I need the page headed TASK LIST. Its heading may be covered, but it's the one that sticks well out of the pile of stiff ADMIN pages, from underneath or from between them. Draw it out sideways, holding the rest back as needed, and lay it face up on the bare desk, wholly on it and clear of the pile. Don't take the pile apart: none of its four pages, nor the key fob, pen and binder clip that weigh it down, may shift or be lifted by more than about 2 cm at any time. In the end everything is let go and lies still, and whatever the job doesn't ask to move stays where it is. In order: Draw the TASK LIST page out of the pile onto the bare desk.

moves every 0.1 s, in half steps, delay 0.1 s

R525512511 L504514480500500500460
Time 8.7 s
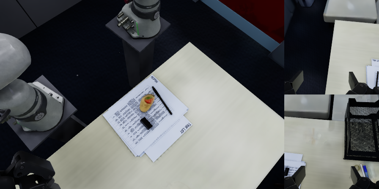C569 R457592236536587467434499425088e354547346 L577593368536588468434500425088e454546454

R550526519 L510526461502500501460
R590554537500504500500 L512550427505500504460
R606570545 L512560408506500508460
R611582558498504499500 L506562400511502512460
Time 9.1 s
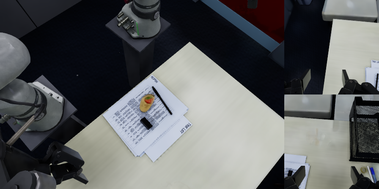C569 R472602243535588467433499426088e358541342 L578602356533590470433500425055e462537448

R604584557 L504558406512502513460
R594590559498504499500 L497554411515502516460
R591594559500506497500 L490558413515502516464
R586598560 L486558415519502518474
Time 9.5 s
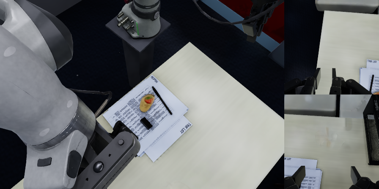C569 R491620256535587466431499428088e372531334 L577615338523595480432501427016e480524432

R583600560 L482556416520502520484
R571594552500504500500 L479554419522502521493
R563584546 L479556419522502521500
R548568536 L474556423523502522500
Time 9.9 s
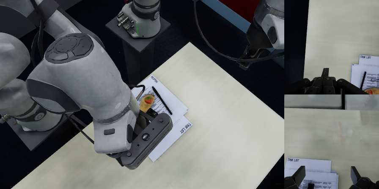C569 R506640267534587466430500429088e393523328 L572628322508600494430501428000e499520414

R541560532498504499500 L472556424523502522500
R532550524 L467556428523502522500
R530546523 L466556429522504521500
R527542520 L462558431522504521500
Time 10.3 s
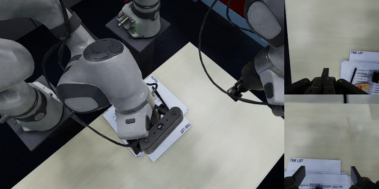C569 R512651274534587464429499430088e409523328 L565640307491599510428501430000e517525395

R526542519 L459556431522502521500
R523540519 L455560433523502522500
R523540519500502500500 L452562433522502521500
R523542519 L444568437520502517500
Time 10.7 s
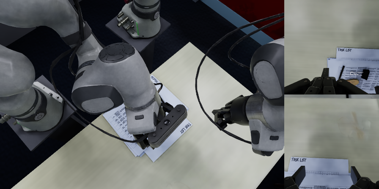C569 R516658277534587464428499430088e419525329 L556652295478595523427500432000e529535379

R524544518 L438572440518502516500
R524552521500502497500 L432572450514502512500
R526558522 L431574457509502508500
R524560521498504499500 L435564474
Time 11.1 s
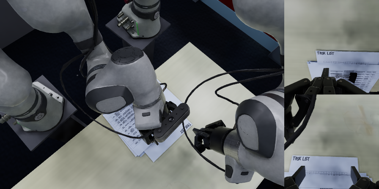C569 R521669282534587464428500431088e431532333 L541669283468588535426500433000e535551362

R524558518 L440556484
R520552517 L456544497
R517548511 L462536505
R510532506 L476524503
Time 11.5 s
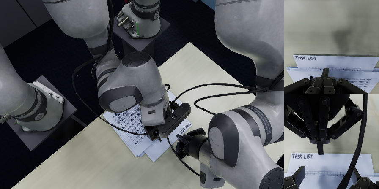C569 R524680285533587463427499432088e441539338 L530679282469588535426500433000e534556357

R510522506 L485514503
R506508502 L494506500
R503504500
hold
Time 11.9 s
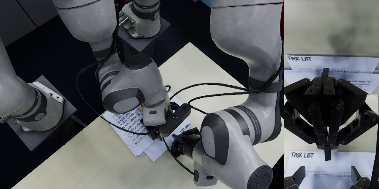C569 R525683286533587463427499432088e444542339 L528681283469588535426500433000e533556357

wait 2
R503506500501502498500 L497506500
R503514497 L496512502
R504520495500504500500 L495518503
R505520497 L496520505
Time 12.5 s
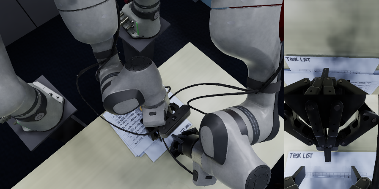C569 R525685285533587463426500433088e445543339 L528682283468588535426500433000e533556357

R504518501 L497518503
R503518500 L499516502
R504512498 L500512500
R503510500 L502510501
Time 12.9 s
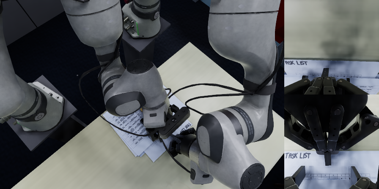C569 R525689285533587463425499434088e448546340 L527686283468588535426500433000e534557356

R502504501 L503506500
R502504501 L503504500
hold
hold
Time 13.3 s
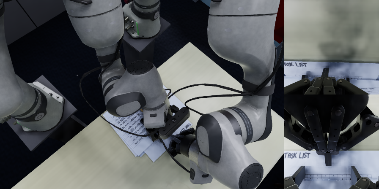C569 R526690285533587463425500434088e449547340 L527687283469588535426500433000e534558356

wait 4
R500500500500500497500 L500504500
R499500502 L500506500
R496502502501500498500 L500508500
R497500503 L500506500
L501504498
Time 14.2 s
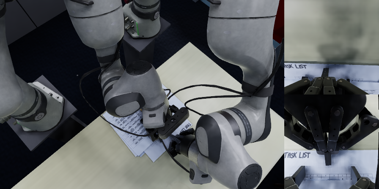C569 R525690286534587463425501434088e449547341 L527688283468588535426500433000e534559355

L501504498
L504504495
L506502492
L511502491
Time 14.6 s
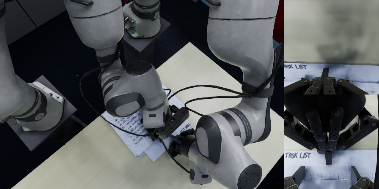C569 R526690286534587463425501434088e449547341 L527688283468588535426500433000e534559355

L509502492
L508502494
L505502494
L503500497
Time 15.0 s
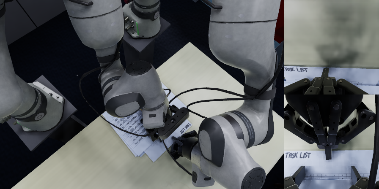C569 R525690286534587463425501434088e449547340 L529688281469588535426500433000e534561354

hold
hold
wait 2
L502496501499500502500
R500498500 L500490503500500503500
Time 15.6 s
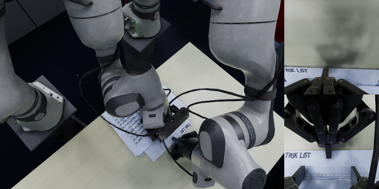C569 R525690286534587463425501434088e449547340 L529688281469588535426500433000e534561354

L491488511508500509500
L483488520515500516500
L479494519520500520500
L480496517520500520500
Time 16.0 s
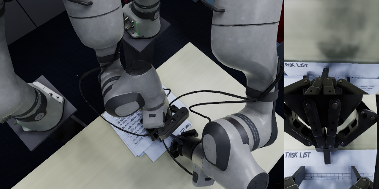C569 R525690286534587463425501434088e449547340 L527687284463583541426500433000e535563353

L483500514514500514500
L488502508509500511500
L495504503503498505500
L497504500
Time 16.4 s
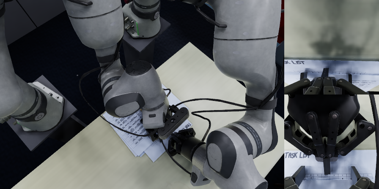C569 R525690286534587463425501434088e449547340 L524687287456575549425500433000e537570350

L501504493
L504504493
L508504488
L509502486
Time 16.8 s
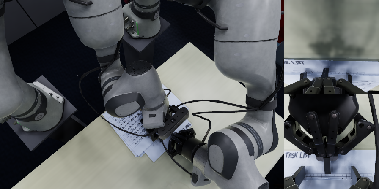C569 R525689286534587463425501434088e449547340 L525688286455575549426499433000e537571350

L509502489
L508502491
L505502494
L503502497
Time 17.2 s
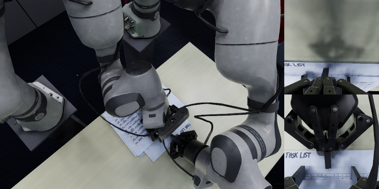C569 R525689286534587463425501434088e449547340 L526688284455575549426499433000e537573349

hold
hold
hold
R497482503501500498469 L501500498500502500540
R495464506501500498469 L501498498500502500540
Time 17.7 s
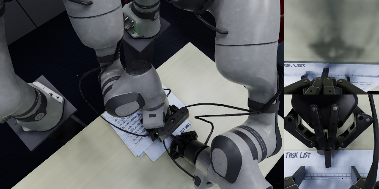C569 R526689286534586463425501434085e447545340 L526688284455575549426499433003e537573349

R481442516500500500473 L501492498500500500540
R473432522499500502483 L504486498500500500540
R470436529499500502492 L505478497500500500540
R467444530 L505472497500500500540
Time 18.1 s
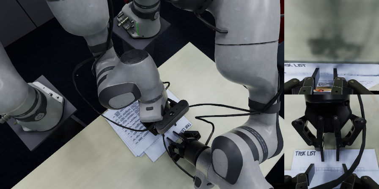C569 R522676290534586463425501434058e435538341 L527686284455575549425499433040e537572350

R467454527496498502500 L509470492494500495540
R467460530495496503500 L511470491488498490539
R466466534492494504500 L513476488477498478530
R466466531489494504500 L515482489468500470521
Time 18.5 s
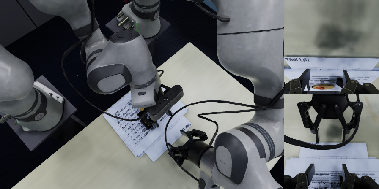C569 R516668297534586461427498432058e419533345 L530680281462582542426499433077e535563353

R462468533483490504500 L515494489459500462512
R458470538479488506500 L515502492456500460500
R449472548474484509500 L514516493459500462500
R443472554468480513500 L511522493462498465500
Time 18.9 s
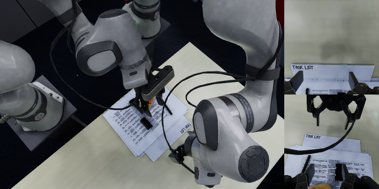C569 R508662305534581452435484426058e400536353 L533680277487598514425499434088e528547362

R437478562459476515500 L511528493471498473500
R434484562453472515500 L510530498478500479500
R440496559452470517500 L508530499491500489500
R447502557452470517500 L505530497495498496500
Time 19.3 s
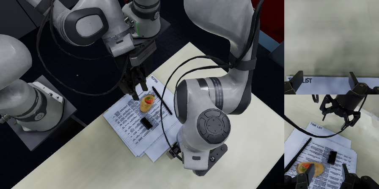C569 R494659319537567436455453424058e377544359 L535686276502600498425500434088e523543364

R453512549452470517500 L500528500
R456516549452470517500 L498524499
R458526543452470517500 L497518500
R464530543450470518500 L498514499
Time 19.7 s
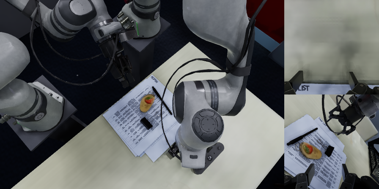C569 R484662329546547425479424439058e365554361 L535692276502600498425500434088e524545362

R469540537450470518500 L500508500
R470546535453470518500 L498504499
R475562529453470518500
R479572524453470518500
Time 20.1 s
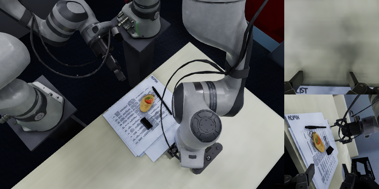C569 R478670337559527424502406467058e360566366 L535693277502600498425500434088e524546361

R494588510463478513500
R504596501475486508500
R516582487490496505500
R520566480
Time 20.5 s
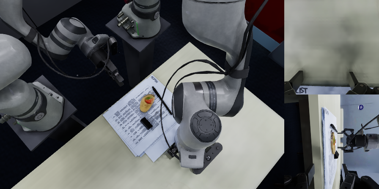C569 R477686338567516427510401487058e359580372 L535693276502600498425500433088e524546361

R516536482
R510524485
R505512494
R501508496
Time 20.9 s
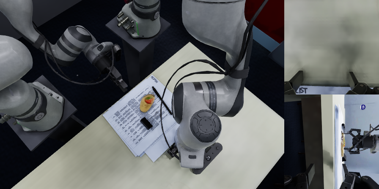C569 R481692334566517427510401487058e362588376 L535693276502600498426500433088e524546361

R498506499
R498506499
R498506499
R498506496
R500504497
hold
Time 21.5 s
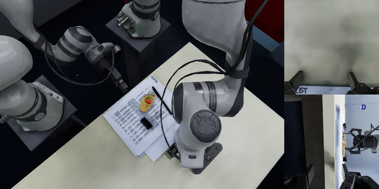C569 R480693334566517427511401487058e362589376 L535693276502600498426500433088e524546361

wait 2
R503502497
R506502492
R510506488
R513506485 L499500502
R513508485 L497500503
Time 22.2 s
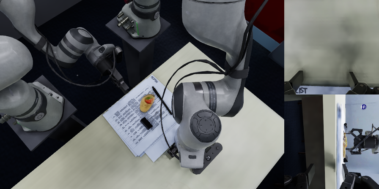C569 R482694332566517427511401487058e363590377 L535693276502600498426500433088e524546361

R512506486 L498500506
R508506491 L498500506
R505506494 L498498506
R501504498 L496498507
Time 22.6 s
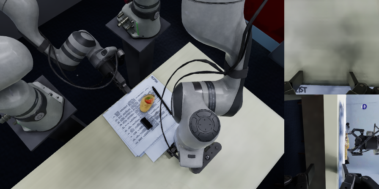C569 R484695330566517427511401487058e364592378 L534693277502600498426500433088e524546361

L494498508
L494498508
L494498508
L494498510
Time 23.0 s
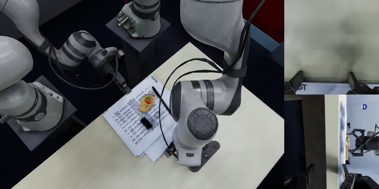C569 R484695330566517427511401487058e364593378 L533693278502600498426500433088e523545361

L494498510
L495498509
L496498507
L498498506
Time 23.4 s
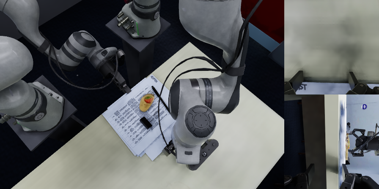C569 R484695330566517427511401487058e364593378 L532693279502600498426500433088e523545362

L498498506
L499498504
L499498504
hold
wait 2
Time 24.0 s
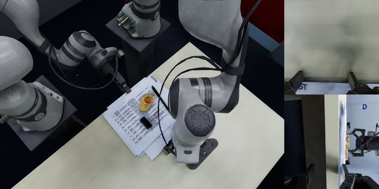C569 R484695330566517427511401487058e364593378 L532693280502600498426500433088e523544362

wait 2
L497500503
L494500508
L487500515
L483502520
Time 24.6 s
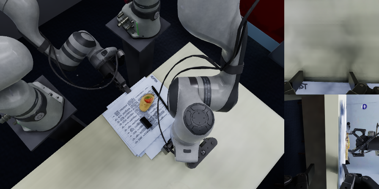C569 R484695330566517427511401487058e364593378 L531693281502600498426500433088e522543363

L481502523
L479504524
L481506523
L482506521
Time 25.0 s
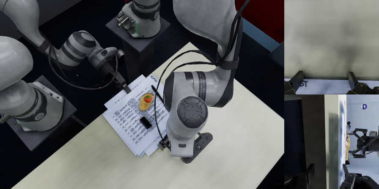C569 R484695330566517427511401487058e364593378 L527692285502600497425500433088e520541364

L487506515
L491506514
L495506509
L496506507
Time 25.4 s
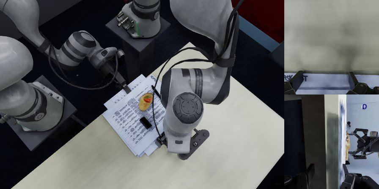C569 R484695330566517427511401487058e364593378 L526692286502600497426500433088e519540365

L498490506
L498474506
R496498502497500500500 L490442512
R493498502496500499500 L482420519
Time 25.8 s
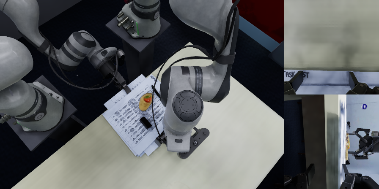C569 R484695330566517427511401487058e364593378 L525687287502600497426500433088e517537370

R488492505492500494500 L461416543505502504500
R487490510491498492500 L444426560508502506500
R487486510489498491500 L432446574509500508500
R488486508491500492500 L428458575508500509500
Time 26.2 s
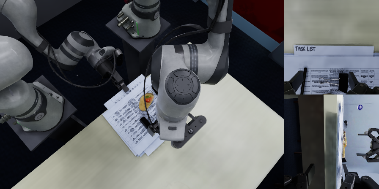C569 R482694331567511426508401492058e362593377 L517673296500600501425501433088e512528381

R490484505491500492500 L424476580511500512500
R492484506491500492500 L423484582511500512500
R495484503492500494500 L423498582512500510500
R496486505494500495500 L421508580509500511500
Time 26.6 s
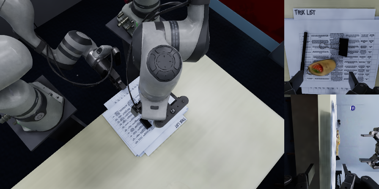C569 R480690332567502426502400499058e359595376 L499668315492599509426501433088e504523394

R497492503 L424526577508500509500
R500494503497500497500 L428538573506500508500
R500496503 L442552556505502504500
L456556539502500504500
